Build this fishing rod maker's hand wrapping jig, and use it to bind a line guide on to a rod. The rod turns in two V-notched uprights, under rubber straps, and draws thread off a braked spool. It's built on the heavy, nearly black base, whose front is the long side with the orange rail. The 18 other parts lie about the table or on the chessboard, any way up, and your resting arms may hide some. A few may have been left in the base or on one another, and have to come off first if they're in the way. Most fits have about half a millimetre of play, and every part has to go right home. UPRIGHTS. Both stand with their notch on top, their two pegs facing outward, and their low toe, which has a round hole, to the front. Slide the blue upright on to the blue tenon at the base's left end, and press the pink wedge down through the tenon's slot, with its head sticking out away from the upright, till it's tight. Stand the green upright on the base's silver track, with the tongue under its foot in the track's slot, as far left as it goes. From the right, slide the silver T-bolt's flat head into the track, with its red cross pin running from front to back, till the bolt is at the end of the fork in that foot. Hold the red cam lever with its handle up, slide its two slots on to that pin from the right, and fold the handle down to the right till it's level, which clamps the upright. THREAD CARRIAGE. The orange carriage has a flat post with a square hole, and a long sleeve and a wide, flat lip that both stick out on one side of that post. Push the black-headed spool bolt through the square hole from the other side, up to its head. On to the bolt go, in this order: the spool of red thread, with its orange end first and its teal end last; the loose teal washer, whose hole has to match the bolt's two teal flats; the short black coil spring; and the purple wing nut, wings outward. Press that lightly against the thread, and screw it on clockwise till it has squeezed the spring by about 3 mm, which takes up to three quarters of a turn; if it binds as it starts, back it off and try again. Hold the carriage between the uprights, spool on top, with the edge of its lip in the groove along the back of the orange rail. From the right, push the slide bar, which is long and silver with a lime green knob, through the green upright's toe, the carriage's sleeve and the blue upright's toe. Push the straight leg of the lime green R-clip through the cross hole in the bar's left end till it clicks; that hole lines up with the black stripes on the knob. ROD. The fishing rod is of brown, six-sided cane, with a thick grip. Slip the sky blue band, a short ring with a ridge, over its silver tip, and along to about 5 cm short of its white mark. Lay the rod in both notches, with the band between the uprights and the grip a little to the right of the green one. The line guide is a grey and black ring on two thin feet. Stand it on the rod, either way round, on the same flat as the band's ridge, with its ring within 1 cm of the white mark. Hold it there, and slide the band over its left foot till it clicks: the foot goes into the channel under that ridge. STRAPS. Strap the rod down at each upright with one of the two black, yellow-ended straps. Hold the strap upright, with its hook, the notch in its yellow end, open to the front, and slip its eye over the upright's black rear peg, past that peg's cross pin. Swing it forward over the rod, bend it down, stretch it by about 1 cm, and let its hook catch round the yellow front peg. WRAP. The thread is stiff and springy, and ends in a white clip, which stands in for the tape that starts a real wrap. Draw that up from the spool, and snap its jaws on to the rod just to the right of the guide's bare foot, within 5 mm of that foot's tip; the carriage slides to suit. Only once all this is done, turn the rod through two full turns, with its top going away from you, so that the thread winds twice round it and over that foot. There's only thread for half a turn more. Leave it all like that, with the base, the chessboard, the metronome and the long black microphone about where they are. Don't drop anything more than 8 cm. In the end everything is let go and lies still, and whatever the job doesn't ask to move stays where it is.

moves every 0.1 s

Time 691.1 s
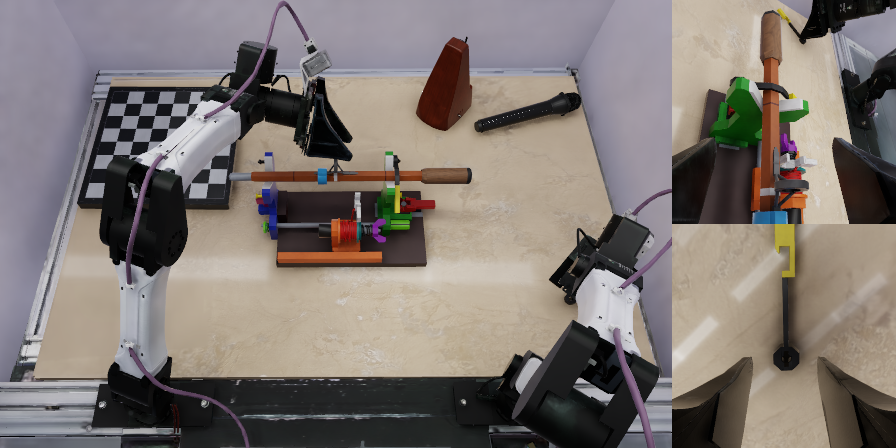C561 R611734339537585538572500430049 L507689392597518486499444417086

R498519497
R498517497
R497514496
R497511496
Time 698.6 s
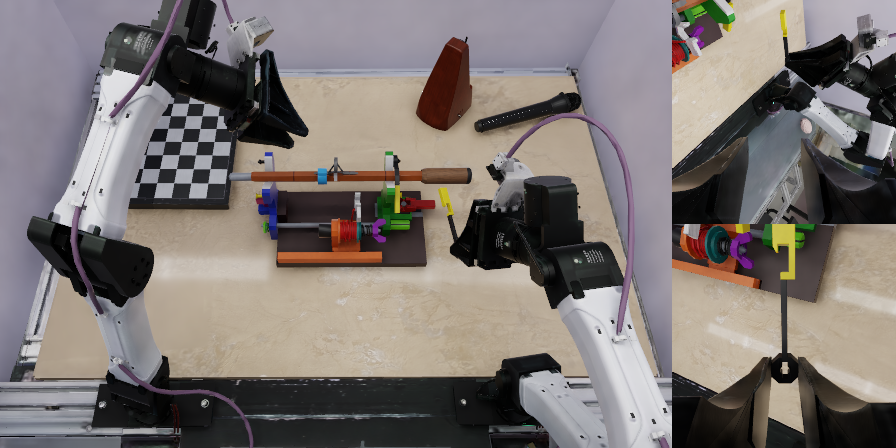C561 R548696346456567560590536525020 L487653370582557509557419487038

R454470508506482511490 L490495480486485509500
R456471507506483511490 L493500482486486508500
R455469506507482511490 L496502487489490506500
R454469506507481511490 L498505492492493505500
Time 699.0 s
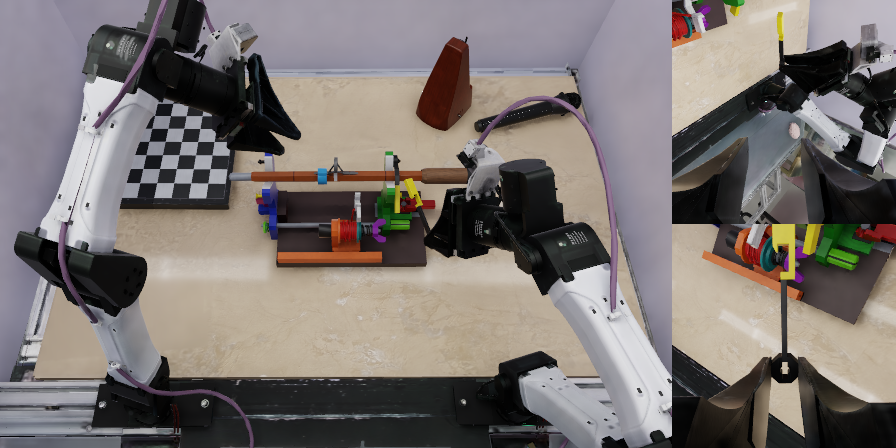C561 R536691348443562554582541540020 L485651367578562512562422501038

R457468505507482511490 L500507496494496504500
R456467505507481511490 L500506497495497503500
R455468504507480511490 L500505497496498502500
R458469503506481510490 L500504497497498502500
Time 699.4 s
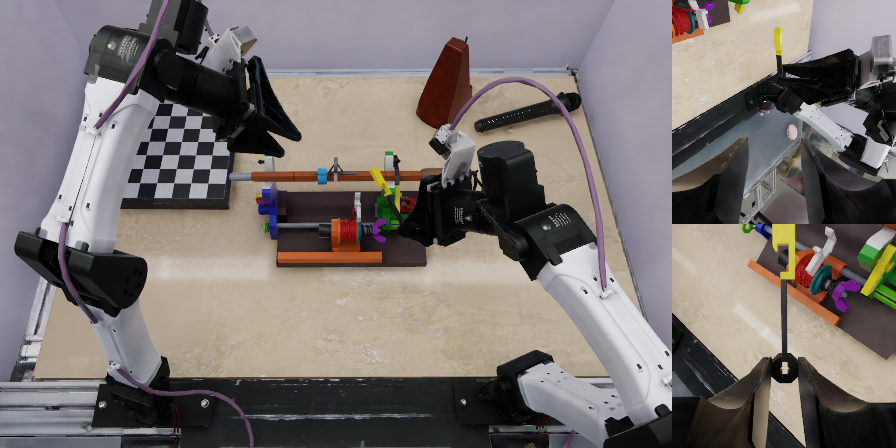C561 R524684350431555546572544555020 L485652366576564512564423505038

R458469503507481511490 L500504497498499502500
R461470502507482510490 L500501498
R464472501507482509490 L499499498
R468475500506484508490 L499498499
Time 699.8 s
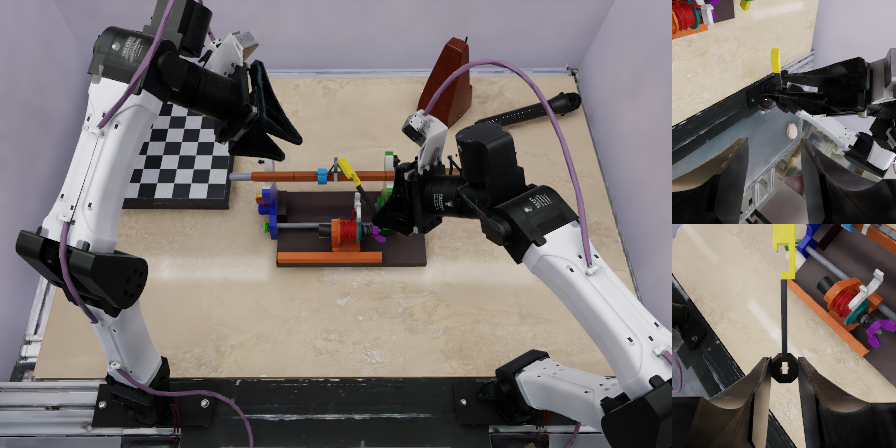C561 R514678351422549539561545565020 L485653366575565512565424507038

R474478500506486507490 L499498499
R478481499505487507490 L500498500
R480483499505488506490
R482484499504489506490
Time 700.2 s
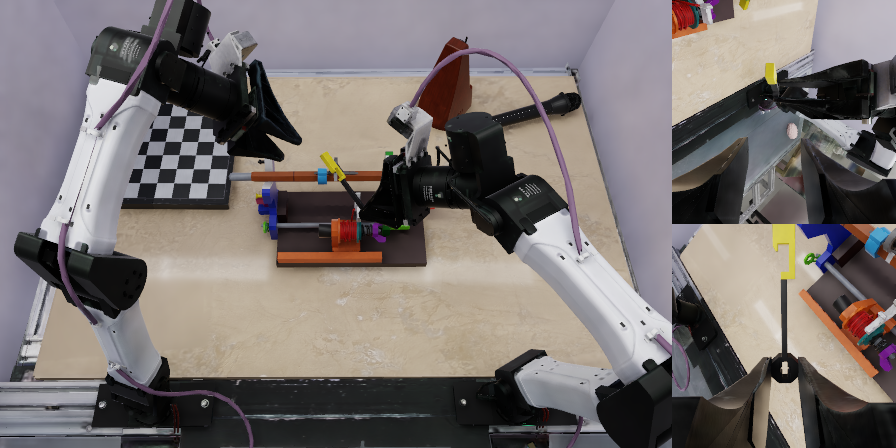C561 R510675352418545534554546570020 L484652366575565512565424506038

R483485498504490505490
R484485498504490505490
R485485498504490505490
R486486498504491505490
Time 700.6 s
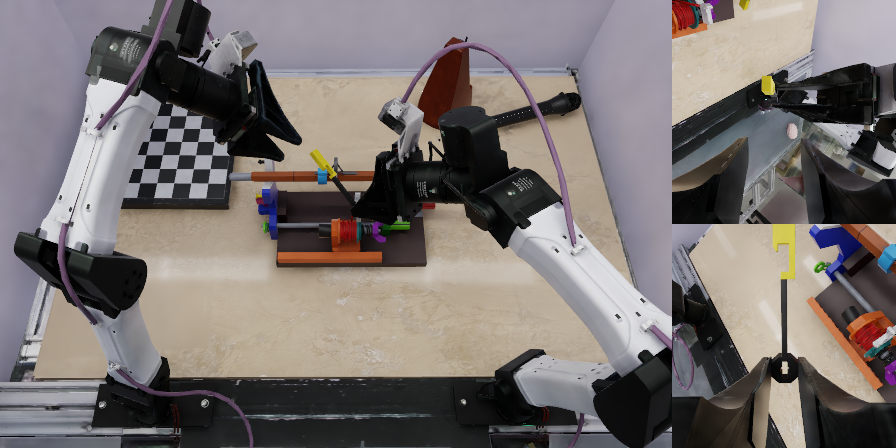C561 R507673352415543531550545574020 L484652366575565512565424506038

R488488498503492504490
R490490497502493503490
R492491497502494503490
R493492497502495503490
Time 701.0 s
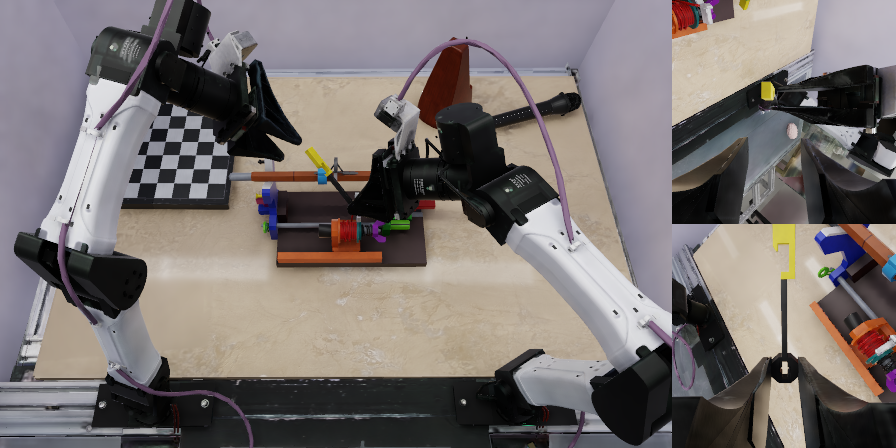C561 R505672352414542530548545575020 L484652366575565512565424506038

R494493496502495503490
R494493497502495503490
R495494497501495502490
R496495498501497502490
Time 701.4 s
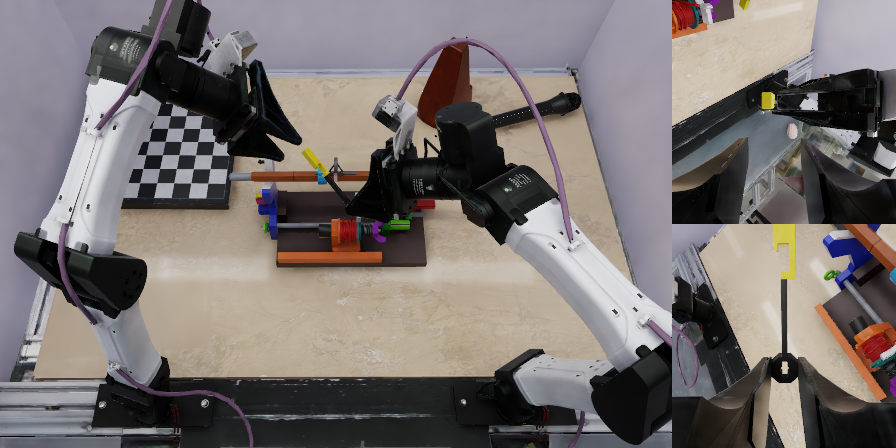C561 R504671352412540527545545577020 L484652366575565512565424506038

R498497499
hold
hold
hold
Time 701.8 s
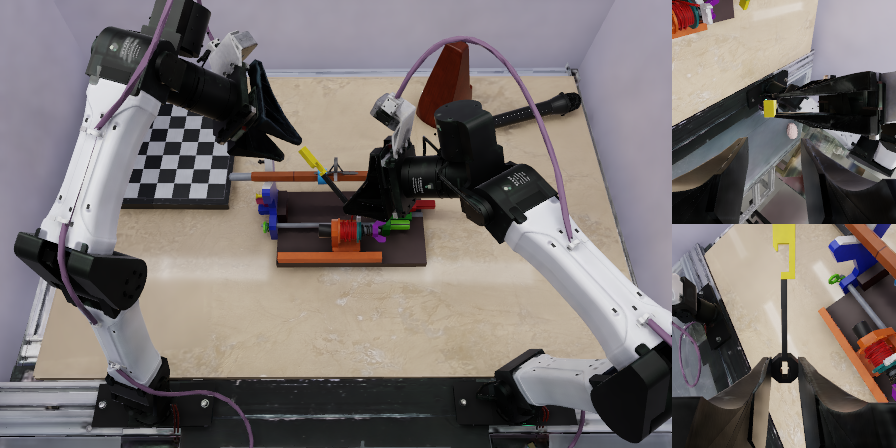C561 R504670351412539526543545578020 L484652366575565512565424506038

hold
L502502502499499500500
L503504503
L505507505
L505508505498499500500
L504508504
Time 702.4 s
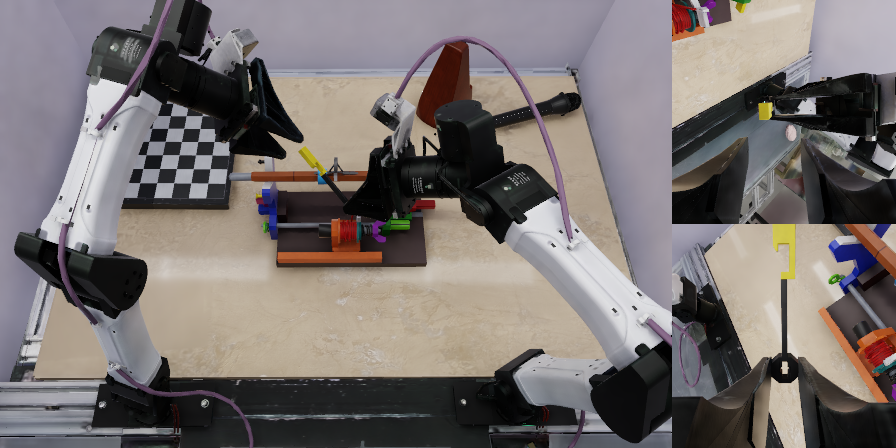C561 R504670351412539526543545578020 L485652366576564513564423506038

L503509503
L502509502497499501500
L502510502497500501500
L502510502497500501500
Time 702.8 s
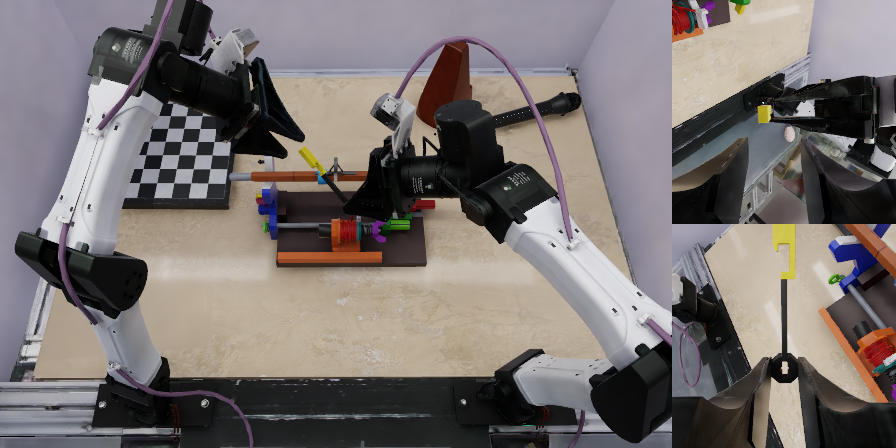C561 R504670351412539526543545578020 L486652366576564513564423507038

L501508501
L501505501
L500503501
L500502501
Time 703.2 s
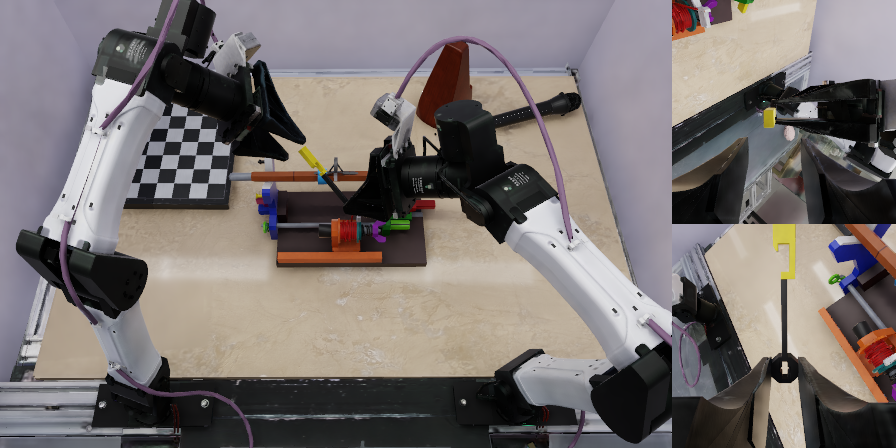C561 R504670351412539526543545578020 L486654367575565512564424508038

L500502501
hold
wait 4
L504504501
L507506501
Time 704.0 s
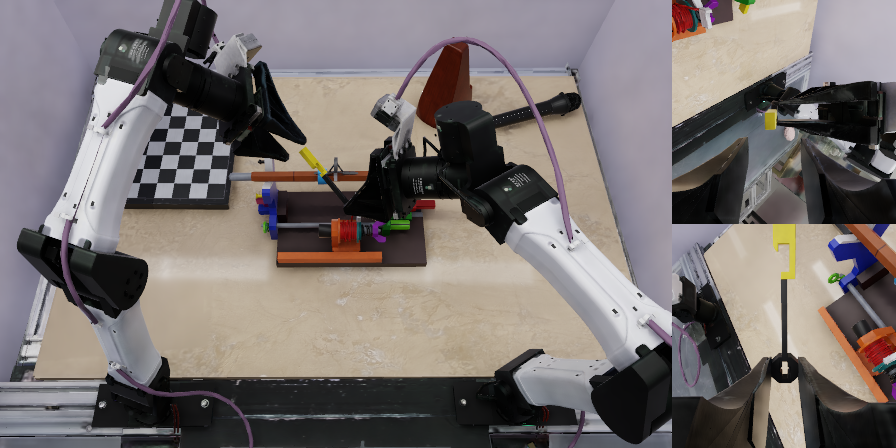C561 R504671351412539526543545578020 L486655367575565511565424509038

L509507501
L509504501
L507501502
L506500502
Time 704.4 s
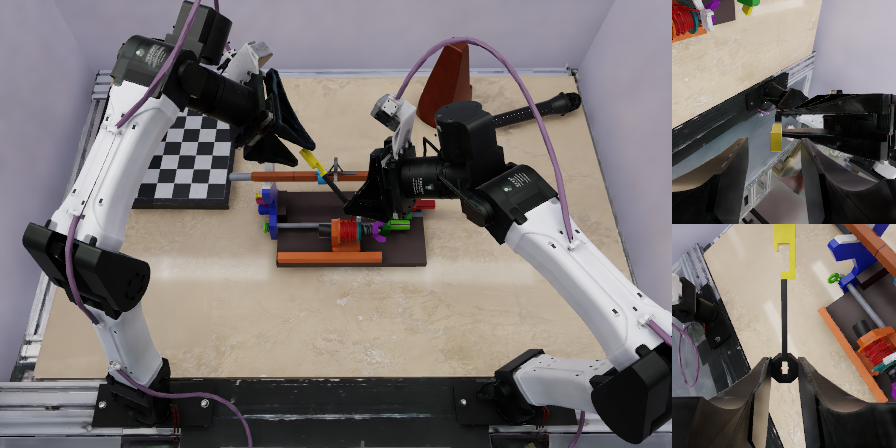C561 R504671351412539526543545578020 L489659367575566510565425510038

L506499501503499499500
L506499500
L504496499503500499500
L502492498503500499500
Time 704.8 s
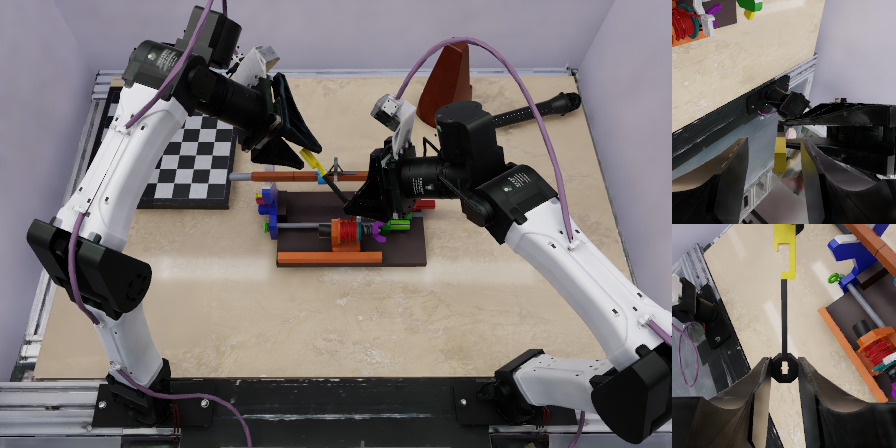C561 R504671351412539526543545578020 L491661368574566509566425510038

L500490498503499499500
L499490498503499499500
L499490498503500498500
L499490498503500498500
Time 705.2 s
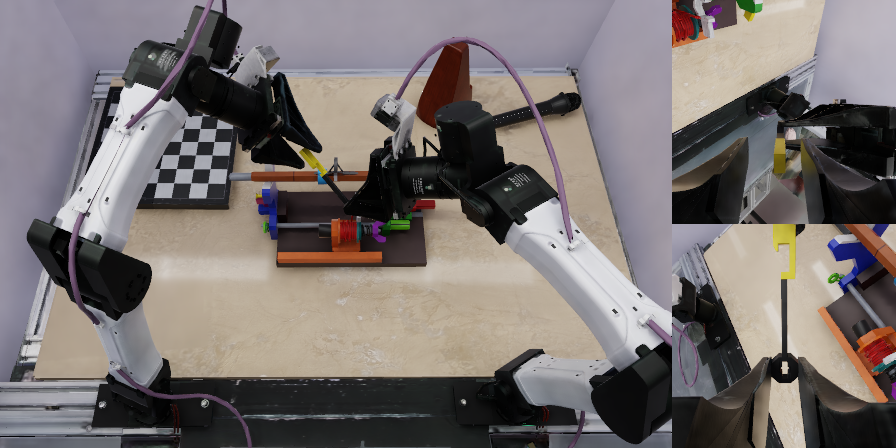C561 R504671351412539526543545578020 L491661368574566510566425510038

L499490497503500498500
L499490497503500499500
L499490497503500499500
L499492497
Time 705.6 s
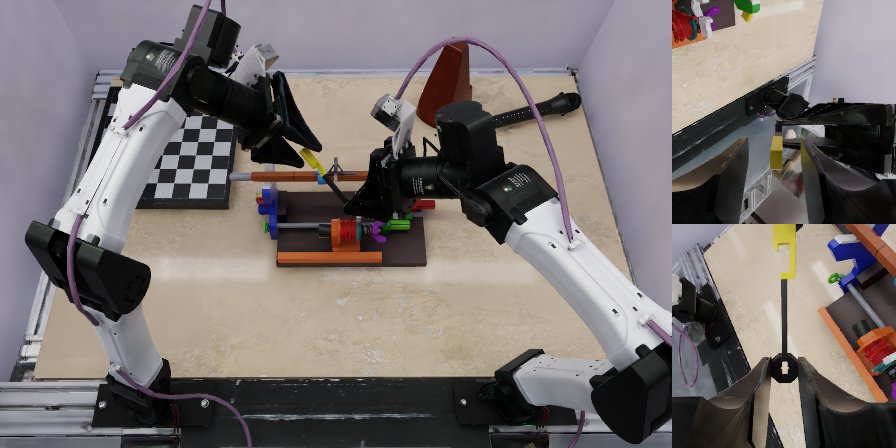C561 R504671351412539526543545578020 L491660368574566511565425509038

L500493498
L500496499
L500498500
hold
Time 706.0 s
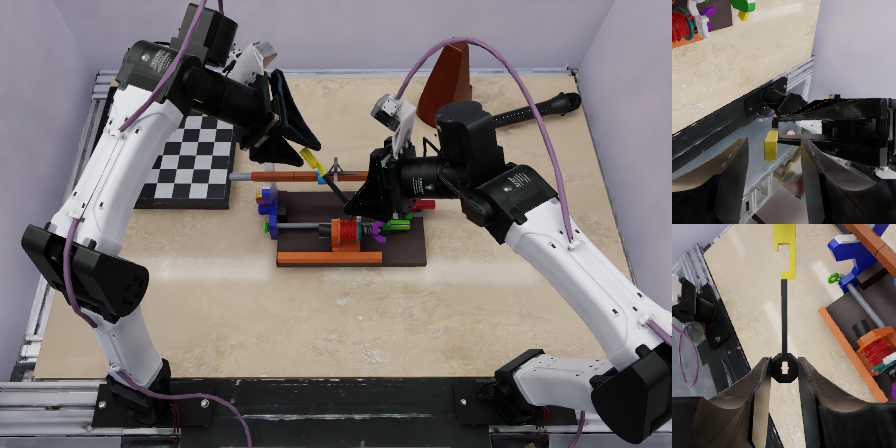C561 R504671351412539526543545578020 L491659368575565512565424508038

L500500501500500500462
L500500501500500500462
L500500500500500500476
L500501500499500500494
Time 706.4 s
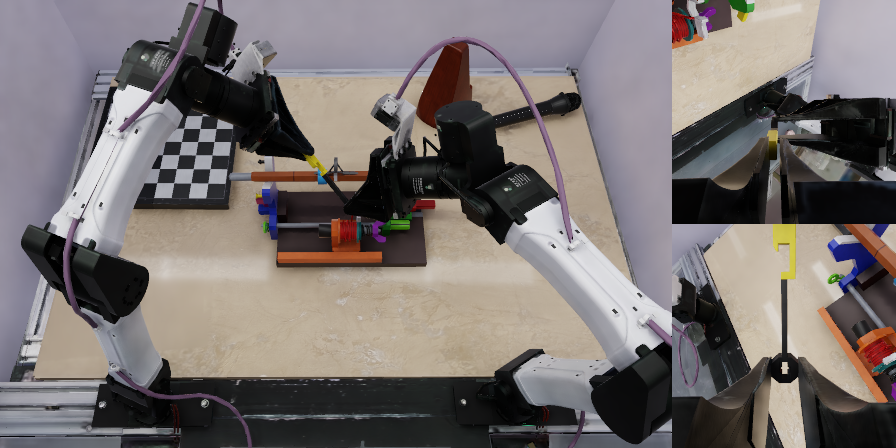C561 R504670351412539526543545578020 L491658368575565512565424508007

L500501500499500500494
L500501500499500500494
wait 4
R500500500500499500514
R500500500500499500514
R500500500500499500512
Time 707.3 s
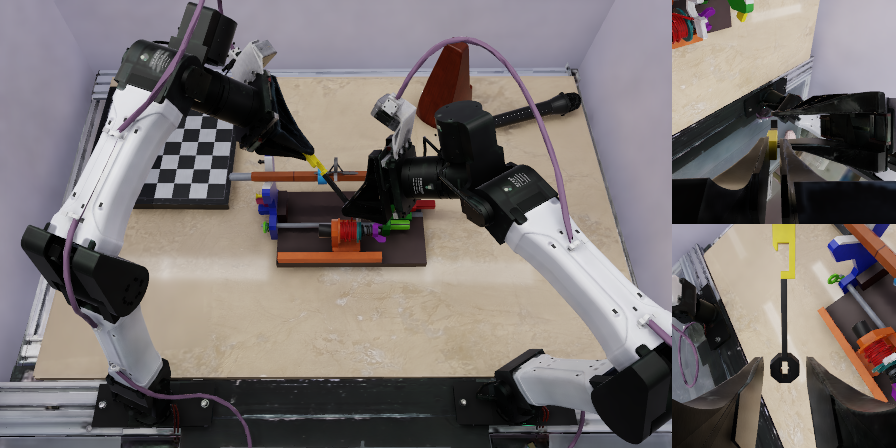C561 R504670351412539526543545578033 L491658368575565512565424508007

L500502500
L500502500
L500502500
L500502500
R503495499
R508491499500500500500
R513484498
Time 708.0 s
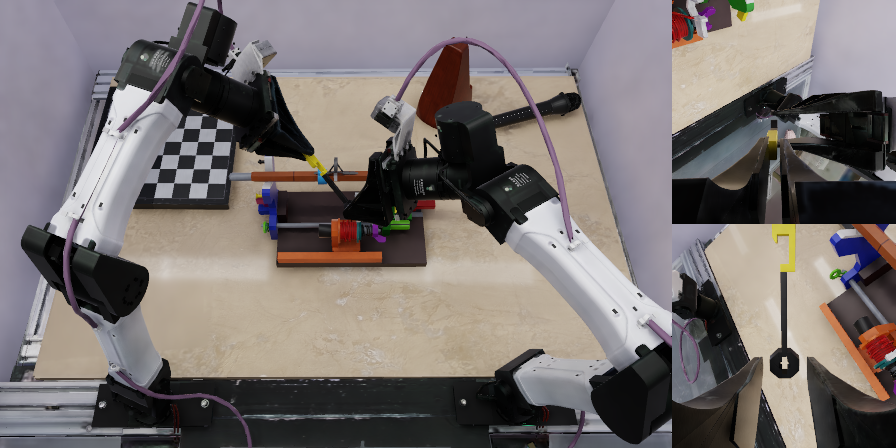C561 R504671351412540525543546578033 L491658368575565512565424508007

R518476497
R518469496
R518467493503500502500
R512474493503499501500
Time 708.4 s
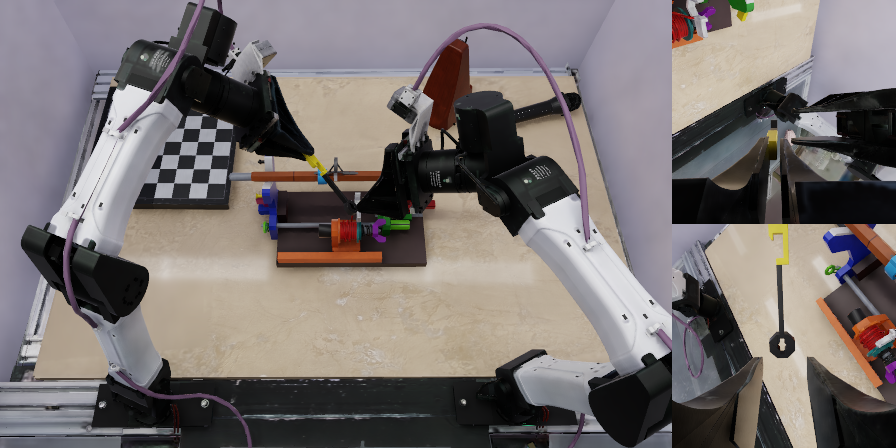C561 R510666351412541526544546577033 L491658368575565512565424508007

R507481494
R503488496
R502490497
R502489499
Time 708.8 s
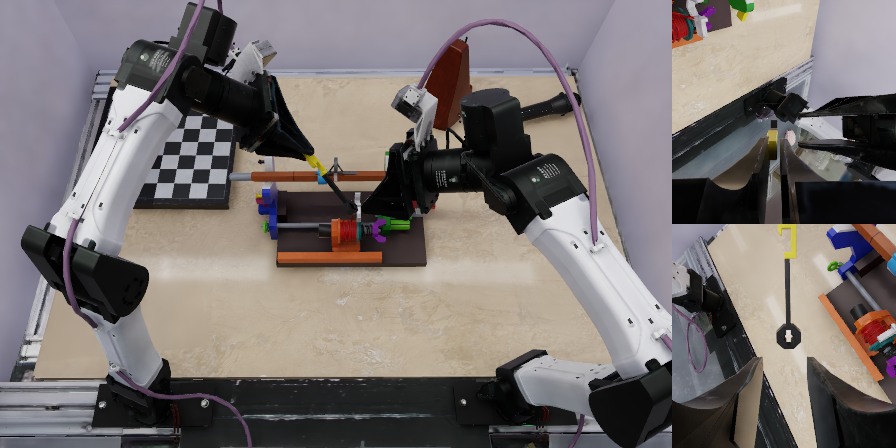C561 R511665349412541525544546577033 L491658368575565512565424508007

R502488500503500502500
R501489500503500502500
R501492500
R500494500
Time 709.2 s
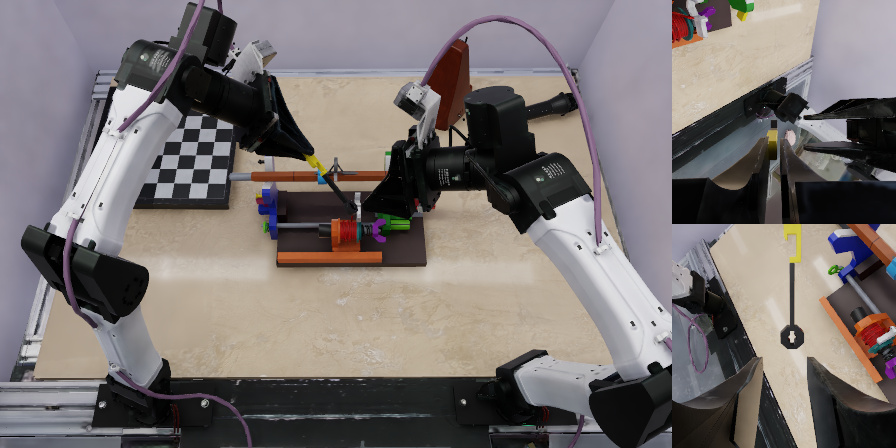C561 R511663349412540526543545578033 L491658368575565512565424508007

R500496500
R500498501
hold
hold
hold
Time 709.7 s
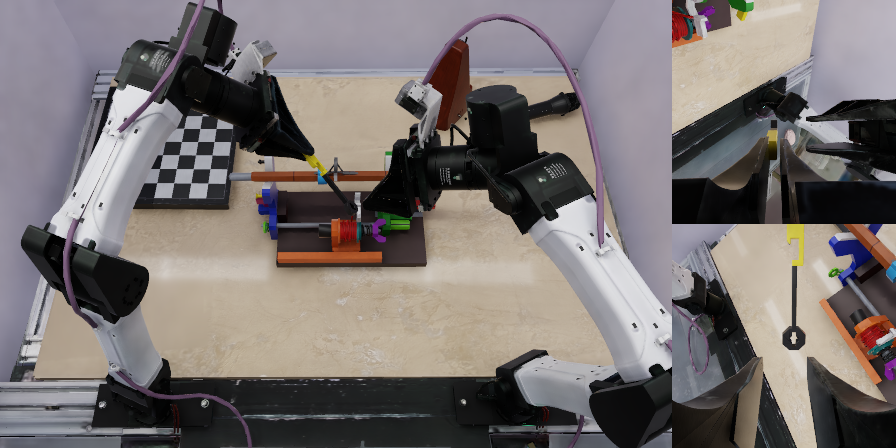C561 R511662349412539526543545578033 L491658367575565512565424508007

R496511501496506502481 L489501510
R492521502493512504481 L478501519
R489533503489519506486 L469501527506499505493
R487540505487523506500 L462498531513498509493
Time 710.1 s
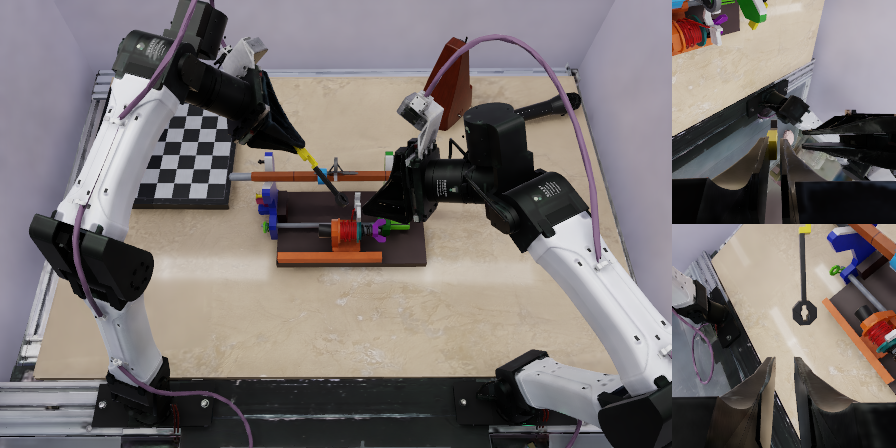C561 R510666348412538530546549574014 L487660372574566511565425512007

R486540510487526507500 L465495525519498515493
R487537515487528508500 L467494521522497519493
R488537516487530508500 L468497522523496523493
R488536516487530509500 L466501524523495525493
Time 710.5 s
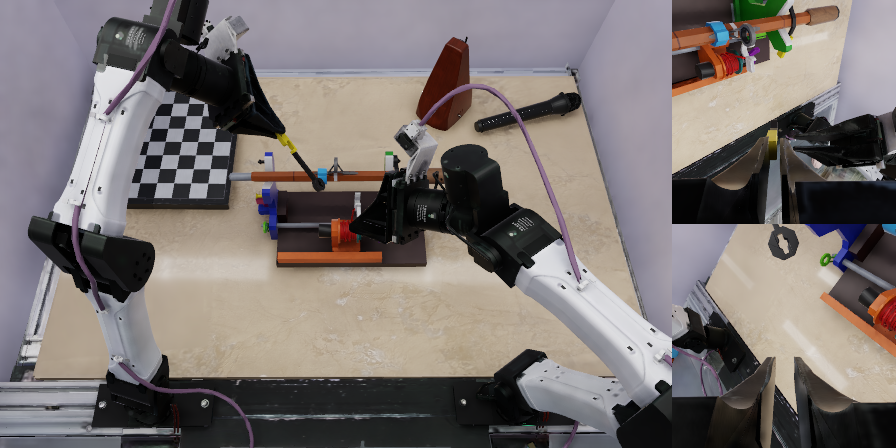C561 R506678347418539541557560556014 L480659378566571523573432502007

R489536515488531509500 L465502527523494526493
R490536515488531509500 L465503529523493527493
R491536515489532510500 L464500530523493527493
R492537515489532510500 L465497532525492527493
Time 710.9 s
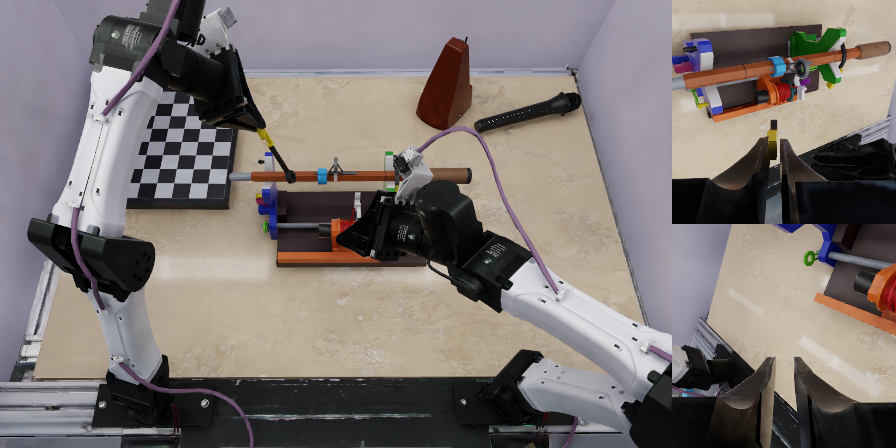C561 R501690347427541555563571531014 L470663385545581538588452498007

R492540514488532509500 L467496533526493527493
R493543514487532509500 L469496533526493527493
R494544513487532509500 L470497532527492527493
R496544512488532509500 L471495533528491527493
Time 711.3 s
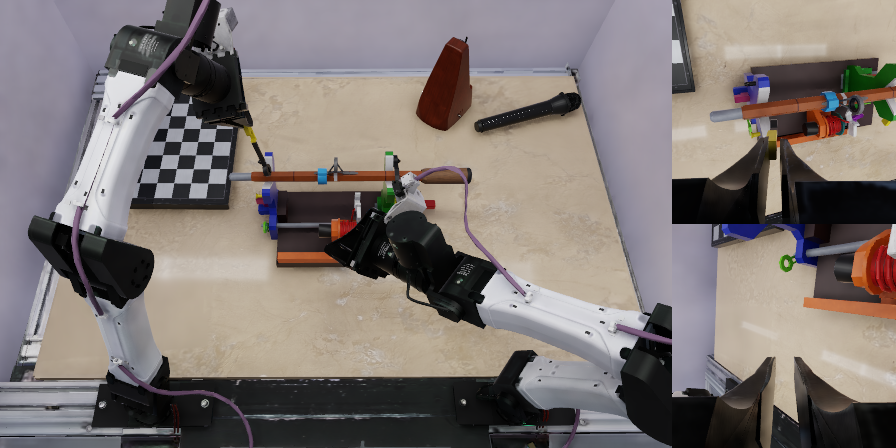C561 R497702348439545565563577506014 L464670391524583550597474496007

R496544511488533509500 L478500528527491525493
R497543511489533508500 L484502526527491523493
R498543511489533508500 L491509517522492517493
R501540511490531508500 L493517508515493514493
